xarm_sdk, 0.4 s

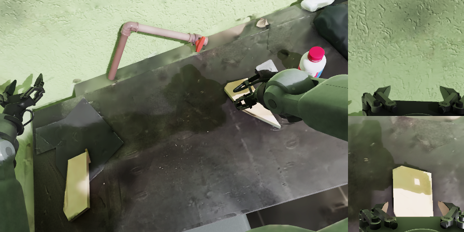R 453 -402 53, 49 10 -87, 20 -98 0, 88. L 653 224 254, 96 -13 -25, -14 -99 0, 89. Camera 71 -239 854, 44 9 -89, -25 -94 -22
right.set_servo_cartesian([452.6, -401.5, 53.1, 179.9, -29.9, 11.8])
right.set_gripper_position(840)
left.set_servo_cartesian([653.3, 223.8, 254.0, -179.1, -75.3, -8.9])
left.set_gripper_position(850)

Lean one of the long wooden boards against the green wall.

right.set_servo_cartesian([461.3, -398.5, 31.8, 180.2, -29.8, 11.6])
right.set_gripper_position(850)
